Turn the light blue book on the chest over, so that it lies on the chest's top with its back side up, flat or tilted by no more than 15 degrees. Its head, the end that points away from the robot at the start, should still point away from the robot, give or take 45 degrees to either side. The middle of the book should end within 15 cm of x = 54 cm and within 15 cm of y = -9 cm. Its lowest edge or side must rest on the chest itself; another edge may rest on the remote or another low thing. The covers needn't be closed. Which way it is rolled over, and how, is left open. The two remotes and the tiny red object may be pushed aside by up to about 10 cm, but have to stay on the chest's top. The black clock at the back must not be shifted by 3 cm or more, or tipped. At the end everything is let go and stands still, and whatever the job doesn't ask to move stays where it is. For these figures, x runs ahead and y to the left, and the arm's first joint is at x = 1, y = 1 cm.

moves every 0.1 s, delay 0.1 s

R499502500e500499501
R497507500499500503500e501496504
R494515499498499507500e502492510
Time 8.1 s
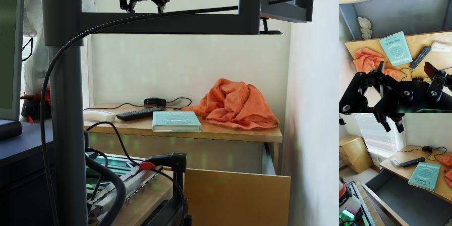C511 R485487523518596521407509537084e408421407

R490525499497499512500e504487516
R486534498496498517500e505482524
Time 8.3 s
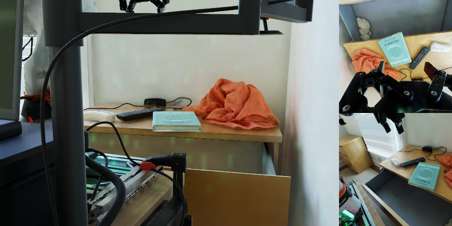C511 R484489523514597521407506537084e409420409

R483541495496498521500e506478531
R480546494496498525500e508475537
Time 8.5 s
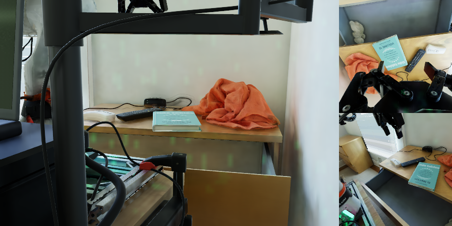C511 R481495524505598519407497536084e410418412

R477548494497499528500e512473543
R474548496499500531500e517472548
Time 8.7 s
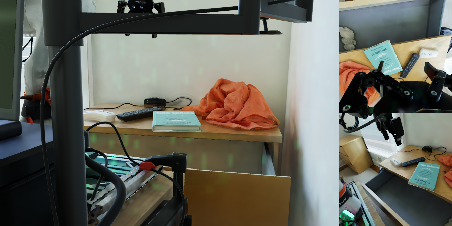C511 R477502523492598518408486536084e411414417

R473547498501502533500e522472552
R472544501504503535500e528473556
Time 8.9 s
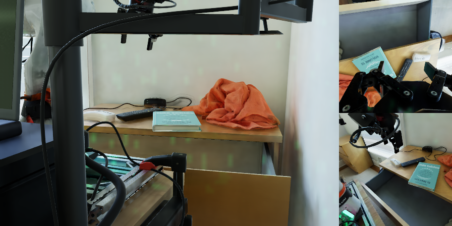C511 R474507523480596518410475536084e413411422

R474541505507506535500e533476559
R477538509510509535500e539479560
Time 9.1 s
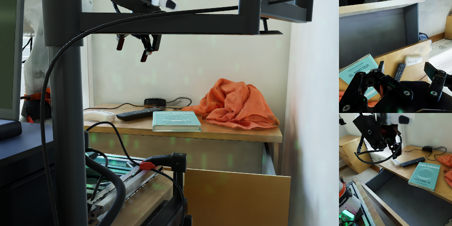C511 R468515524460589522420454538084e418407431

R482534512513512534500e544483560
R488531515515515532500e549488559
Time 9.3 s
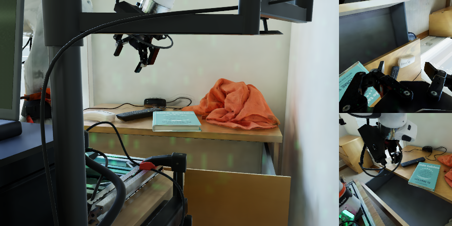C511 R465520526450582527428443539084e422405438

R496529517517519529500e553493557
R504528518518522526500e556498554
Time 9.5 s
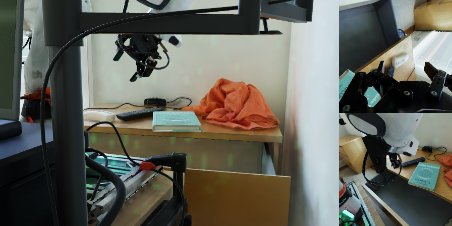C511 R462526529439568540445427540084e430402448

R513528518519525522500e559503551
R522529516518528519500e560508546
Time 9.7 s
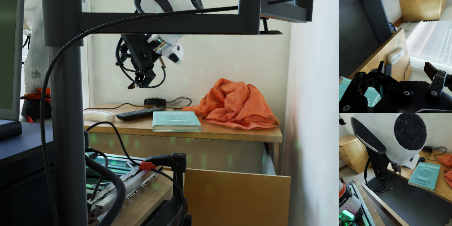C511 R463529531437559550456419540084e436402454

R530530512517530515500e561513541
R536532507516531511500e561517535
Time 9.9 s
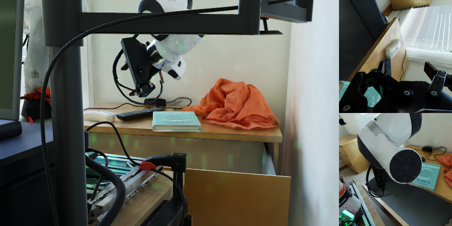C511 R467535535442547567473412538084e446404462

R540533502514532507500e559520530
R542535497511531504500e556523525
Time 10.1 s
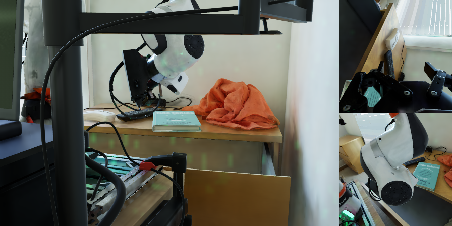C511 R473540535452540579483408536084e454406467

R542535491508530502500e552524520
R540534487506528500500e547524515
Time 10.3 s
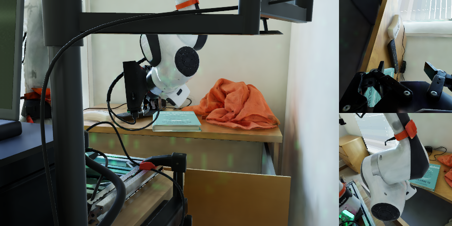C511 R479546535465536586490407535084e462409470

R537532484505526498500e542523511
R532529483503523497500e537522508
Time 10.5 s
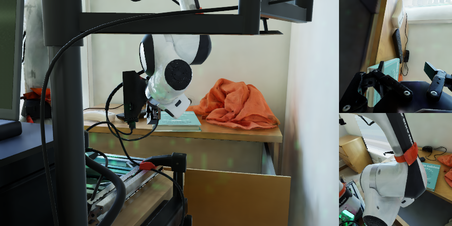C511 R483550533474536590494407535084e466412472

R527524484502519497500e531519505
R521518486502515497500e524515503
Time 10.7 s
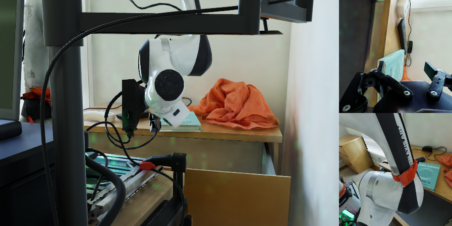C511 R487555531485536592497407536084e472415474

R516510490502510497500e516511501
R511503494503507498500e510506499
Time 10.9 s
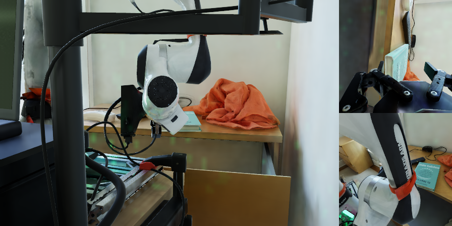C511 R490559528492537593499407537084e475417475

R508498497503504498500
R507496499503503498500
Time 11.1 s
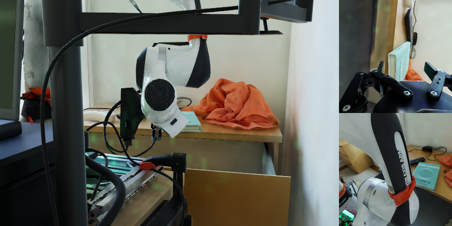C511 R490560528493536593499407536084e476418475

R506495499503503498500
R506495499502503498500
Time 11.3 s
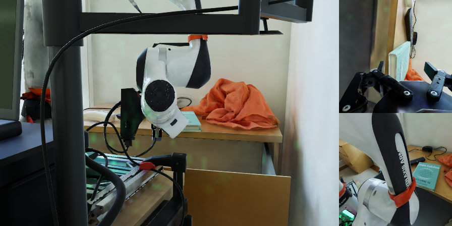C511 R491560528493536593499407536084e477418475

R505495499502503498500
R504496499502502499500
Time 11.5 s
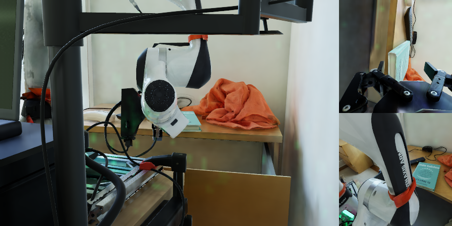C511 R491560528494536593499407536084e477418475

R502496499
R500498499
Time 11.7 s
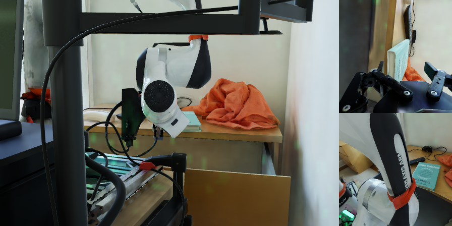C511 R492559528495535594499406535084e477418475

R498499499
R497500499
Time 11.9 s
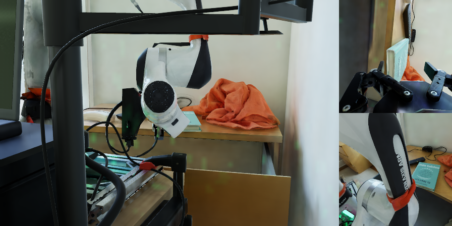C511 R493559528496534594499406534084e477418474

R497500500
R498500500
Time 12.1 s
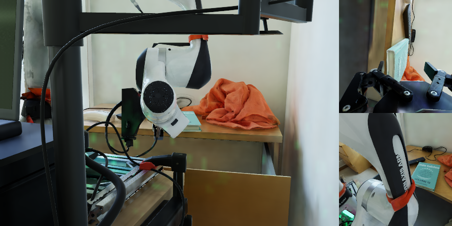C511 R492559528496534594499406534084e477418474

hold
hold
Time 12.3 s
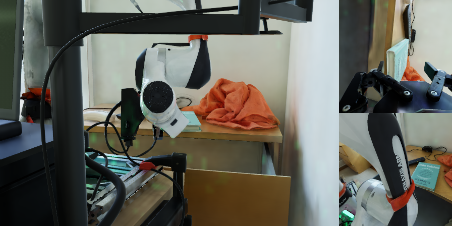C511 R492559528496534594499406534084e477418474

hold
R501510507
R502521514
R502529525500500500494
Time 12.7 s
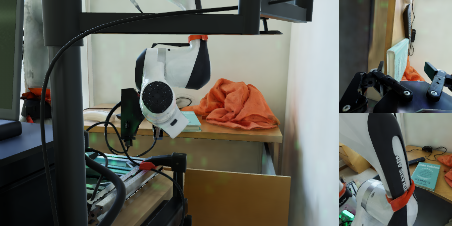C511 R492559528497534594499406534084e478419475

R501535533500498500494
R499532535499497500487
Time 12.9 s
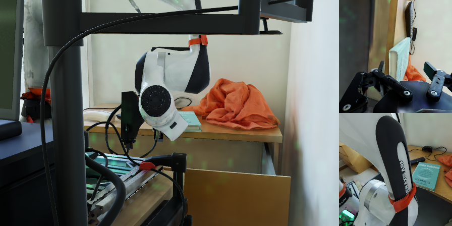C511 R493562530498534594499406534080e480421477

R499527533499497501492
R500519525500498501487
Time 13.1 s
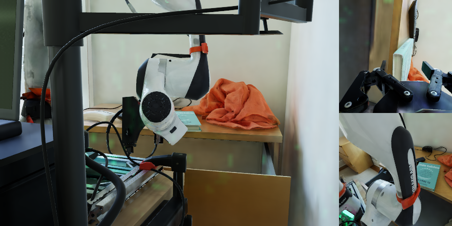C511 R492566535497534594499406534072e482425481

R501512517500499500494
R501508510499499500489
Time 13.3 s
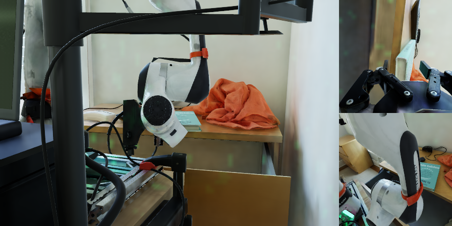C511 R492569538497534594499406534065e484427483

R501505507499499500494
R500503506499499500489
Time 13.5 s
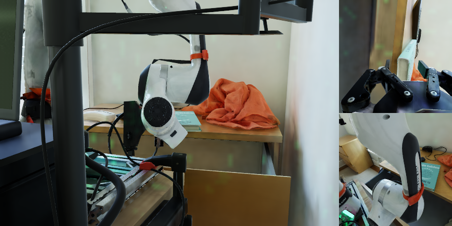C511 R492569539497534594499406534058e484428484

R500503506500499500494
R500503506499499500490
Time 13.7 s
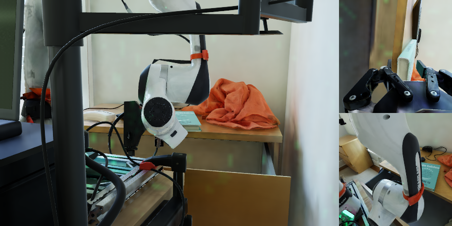C511 R493569539497534594499406534049e484428484

R499503505499499500494
R499503504499499500460
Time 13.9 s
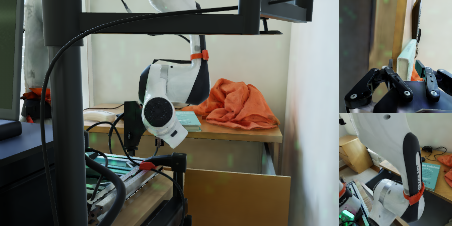C511 R493569540497534594498406534045e484428484

R499503502499499501460
R500503500499500501460
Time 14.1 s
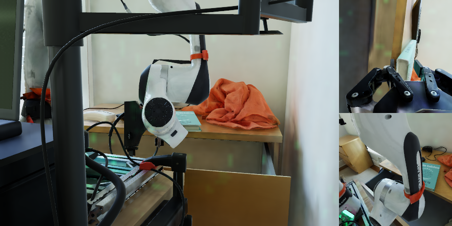C511 R492570541496534594498406534036e484428485

R501501499499500501464
R501501499499500501464
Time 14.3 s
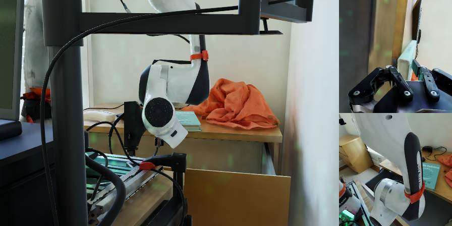C511 R492570541496534594498406534036e484428485

R501501499499500501464
hold
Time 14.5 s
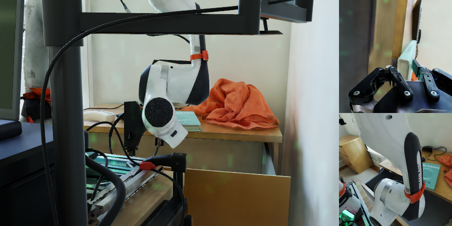C511 R492570541496534594498406534036e484428485

hold
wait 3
R501501499
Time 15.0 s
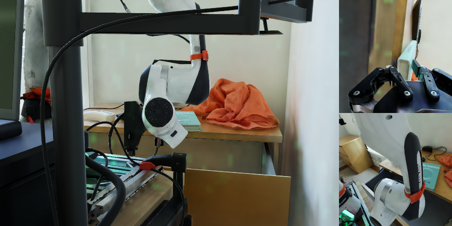C511 R492570541496534594499406534036e484428485

R501501498
R501501498
R501501498
R500490499498501502490
R499479500497502503490
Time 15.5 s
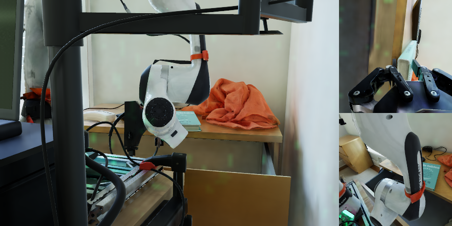C511 R492570541496534594499406534036e484428485

R498461505495503506490
R496444508493505509490
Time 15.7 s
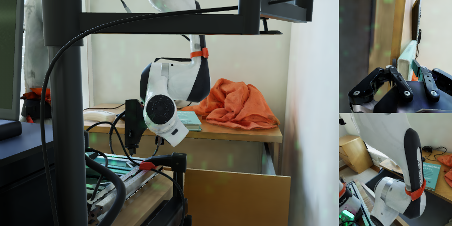C511 R493568541495536593500407536036e482426484

R495428515492507511490
R495416522491509512490
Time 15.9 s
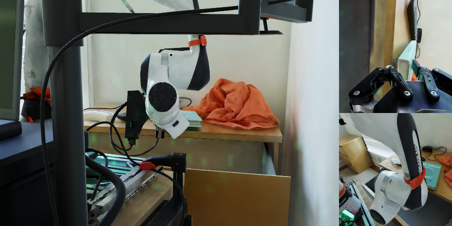C511 R494562543494542590507410543036e472417480

R493430518496508509490
R492427523497509509490
